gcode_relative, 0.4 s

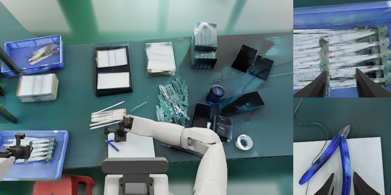R 452 155 30, -17 42 -89, 98 4 -17, 26. L 371 640 132, 48 -2 -88, -7 -100 -1, 40. Camera 32 -32 1368, 47 0 -88, -1 -100 0

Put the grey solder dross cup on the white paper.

T1 G91 G1 X-4.6 Y-35.0 Z38.1 A-0.1 B-0.6 C-3.7 S39.9
T2 G91 G1 X0.0 Y0.0 Z0.0 A0.0 B0.0 C0.0 S40.4
